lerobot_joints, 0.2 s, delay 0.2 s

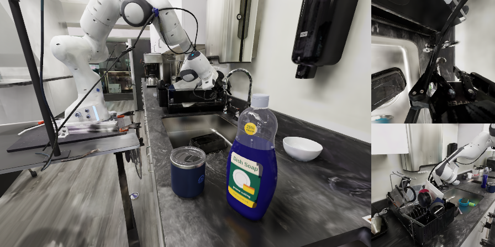R joints -47 49 43 -113 25 198 42, 744 -129 270, 72 8 -69, 69 -16 70, 54. Camera 89 -971 464, 39 86 -33, 91 -41 0
{"j1.pos": -46.6, "j2.pos": 49.3, "j3.pos": 42.9, "j4.pos": -113.2, "j5.pos": 25.1, "j6.pos": 197.9, "j7.pos": 41.5, "grip.pos": 61}

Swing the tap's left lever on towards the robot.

{"j1.pos": -44.2, "j2.pos": 49.9, "j3.pos": 40.9, "j4.pos": -112.0, "j5.pos": 27.4, "j6.pos": 196.9, "j7.pos": 41.4, "grip.pos": 61}
